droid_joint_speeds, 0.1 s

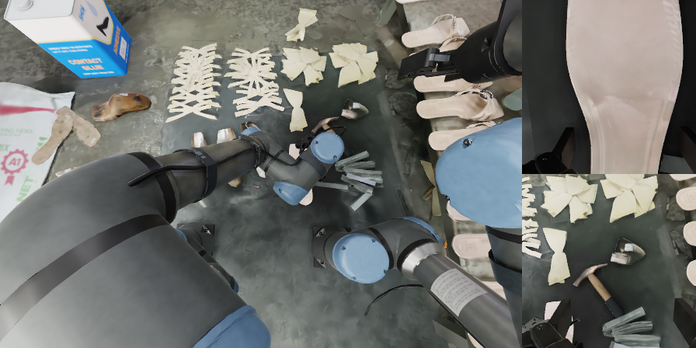R joints -73 -55 -113 -76 82 16, 379 -317 410, 46 -2 -89, -4 -100 0, 88. L joints -131 -106 -126 -39 90 -48, 258 -152 9, 0 0 -100, 10 -99 0, 88. Camera 88 -3 751, 23 2 -97, 2 -100 -2

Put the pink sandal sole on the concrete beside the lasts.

[0.00, 0.00, 0.00, 0.00, 0.00, 0.00, 0.00, 0.00, 0.00, 0.00, 0.00, 0.00, 0.00, 0.09]
